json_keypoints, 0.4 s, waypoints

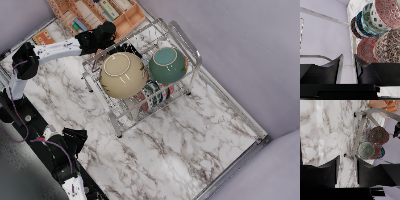R 144 -49 182, 45 57 -69, 77 15 62, 39. L 534 45 196, 27 -92 -29, -57 9 -82, 32. Camera 222 -401 1592, 16 19 -97, 75 -66 0
{"right": {"points": [89.6, -116.4, 264.8, 121.1, -53.1, 163.5, 166.1, -44.1, 200.2]}, "left": {"points": [500.8, 154.8, 231.0, 519.2, 47.2, 174.7, 548.4, 42.5, 217.2]}}

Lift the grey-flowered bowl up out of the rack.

{"right": {"points": [93.2, -109.9, 255.1, 124.9, -46.7, 153.8, 169.7, -38.0, 190.0]}, "left": {"points": [500.9, 154.8, 230.7, 519.2, 47.2, 174.4, 548.4, 42.4, 216.8]}}
